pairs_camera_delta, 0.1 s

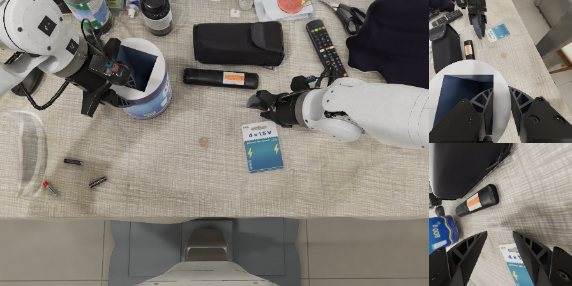R 101 -75 849, -56 -8 83, 74 40 54, 50. L -169 -92 702, 38 28 88, -29 94 -17, 27. Camera 849, 2 -16 -99

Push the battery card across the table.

R: position x=+0 y=+0 z=+0 grip=+1 | L: position x=+2 y=-2 z=-4 rotation rx=+0.4 ry=+0.4 rz=+0.2 grip=-27
